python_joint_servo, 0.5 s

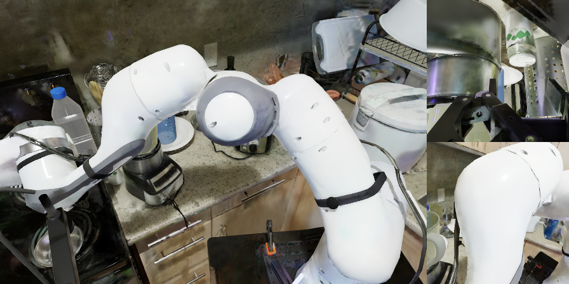R joints 50 45 33 -80 -69 91 126, 373 600 160, 67 -34 -66, 46 89 1, 61. Camera -254 323 746, 75 -9 -66, -13 -99 0
arm.servo_j([0.879, 0.790, 0.579, -1.390, -1.210, 1.586, 2.191])
arm.gripper.move(0.061)

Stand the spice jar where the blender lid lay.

arm.servo_j([0.920, 0.846, 0.557, -1.320, -1.237, 1.564, 2.173])
